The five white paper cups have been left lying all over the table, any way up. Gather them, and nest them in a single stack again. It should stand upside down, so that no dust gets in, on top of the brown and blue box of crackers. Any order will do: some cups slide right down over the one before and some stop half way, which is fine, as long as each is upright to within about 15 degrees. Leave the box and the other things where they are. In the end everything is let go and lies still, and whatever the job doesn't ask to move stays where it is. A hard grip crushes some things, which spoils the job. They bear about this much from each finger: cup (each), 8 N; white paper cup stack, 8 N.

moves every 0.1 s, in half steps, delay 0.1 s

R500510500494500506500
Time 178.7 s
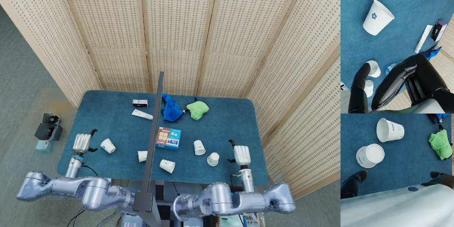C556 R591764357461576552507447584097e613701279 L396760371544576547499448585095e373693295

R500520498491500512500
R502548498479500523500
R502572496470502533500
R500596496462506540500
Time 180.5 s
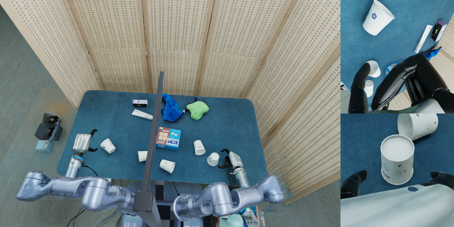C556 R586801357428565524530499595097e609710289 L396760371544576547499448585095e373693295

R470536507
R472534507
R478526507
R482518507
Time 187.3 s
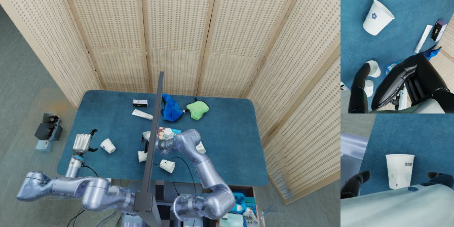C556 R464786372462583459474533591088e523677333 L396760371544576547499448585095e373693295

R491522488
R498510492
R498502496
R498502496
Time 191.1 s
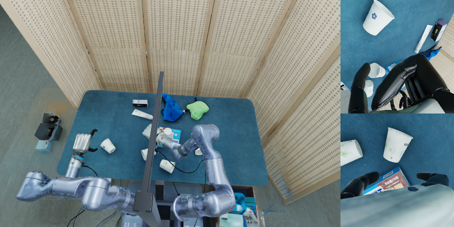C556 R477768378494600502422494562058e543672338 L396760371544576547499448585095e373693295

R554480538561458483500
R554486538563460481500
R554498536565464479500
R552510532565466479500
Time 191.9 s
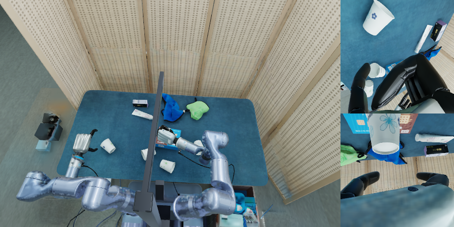C556 R498768393499556583400493504058e557695340 L396760371544576547499448585095e373693295

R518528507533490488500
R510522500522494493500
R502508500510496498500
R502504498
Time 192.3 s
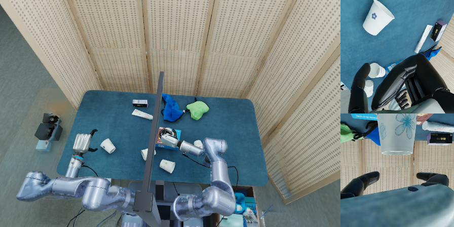C556 R501773395497536593400500497058e559707338 L396760371544576547499448585095e373693295

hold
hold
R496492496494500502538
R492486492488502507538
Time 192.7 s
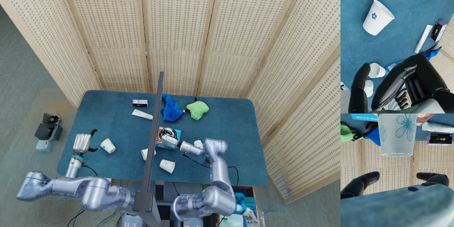C556 R501773394496537593400500496064e559707338 L396760371544576547499448585095e373693295

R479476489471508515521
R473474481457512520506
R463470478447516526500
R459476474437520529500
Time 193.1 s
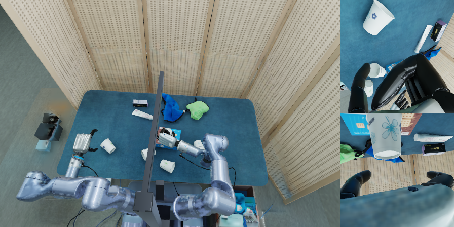C556 R497770390496559581401488504088e558699340 L396760371544576547499448585095e373693295

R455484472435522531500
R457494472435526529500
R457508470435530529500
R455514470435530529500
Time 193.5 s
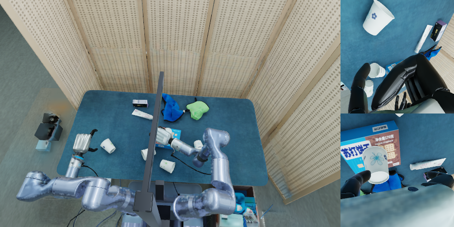C556 R488769383490589545408474530088e557689341 L396760371544576547499448585095e373693295

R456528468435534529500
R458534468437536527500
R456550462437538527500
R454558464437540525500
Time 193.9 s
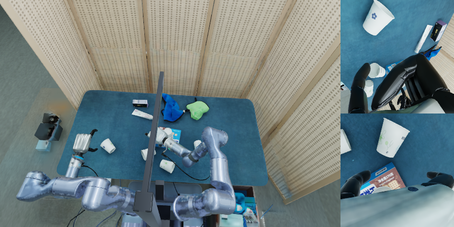C556 R479775377476597506426478563088e554690341 L396760371544576547499448585095e373693295

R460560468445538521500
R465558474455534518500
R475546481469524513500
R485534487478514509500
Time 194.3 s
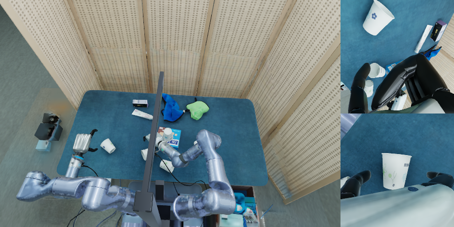C556 R472786371461590480447495584088e549697341 L396760371544576547499448585095e373693295

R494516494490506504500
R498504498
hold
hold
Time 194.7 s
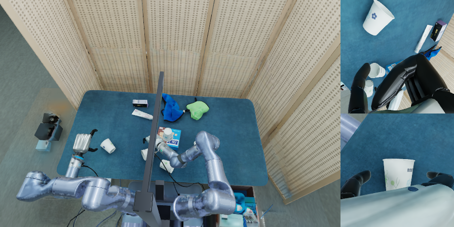C556 R470789370457587476450500587088e548700340 L396760371544576547499448585095e373693295

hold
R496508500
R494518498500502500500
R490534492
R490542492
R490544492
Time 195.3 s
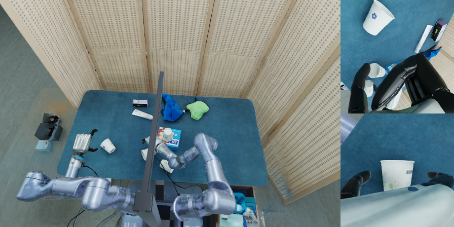C556 R469793370457587476451499587088e547704340 L396760371544576547499448585095e373693295

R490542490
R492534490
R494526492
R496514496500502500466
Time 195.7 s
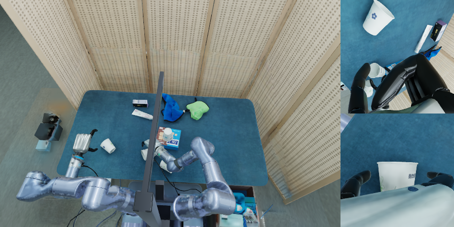C556 R467800369457587476451500587088e544710338 L396760371544576547499448585095e373693295

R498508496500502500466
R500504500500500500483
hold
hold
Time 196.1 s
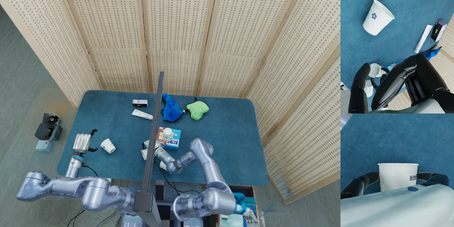C556 R466802369457587476452500588059e544712337 L396760371544576547499448585095e373693295

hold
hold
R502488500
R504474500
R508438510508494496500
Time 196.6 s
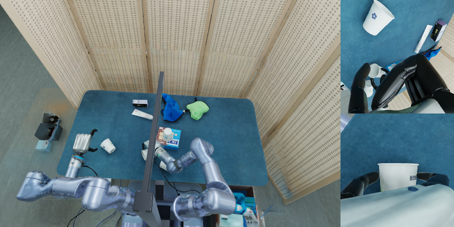C556 R467801368457587476451500587059e544710338 L396760371544576547499448585095e373693295

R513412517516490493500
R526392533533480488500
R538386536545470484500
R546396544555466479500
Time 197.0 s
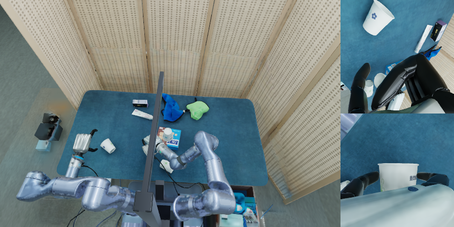C556 R471784371466593485441491580059e548697341 L396760371544576547499448585095e373693295

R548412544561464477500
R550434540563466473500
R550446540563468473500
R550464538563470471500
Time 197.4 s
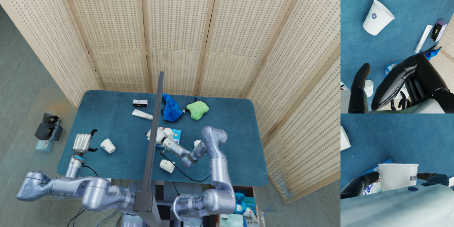C556 R481769379483597520420475555059e554686341 L396760371544576547499448585095e373693295

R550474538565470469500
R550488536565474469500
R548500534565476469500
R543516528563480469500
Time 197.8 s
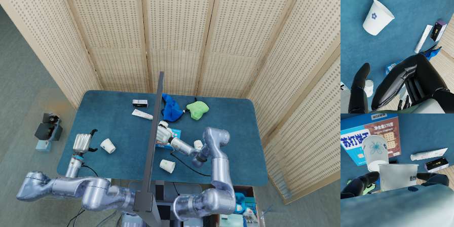C556 R491764387497579561406477525059e556689340 L396760371544576547499448585095e373693295

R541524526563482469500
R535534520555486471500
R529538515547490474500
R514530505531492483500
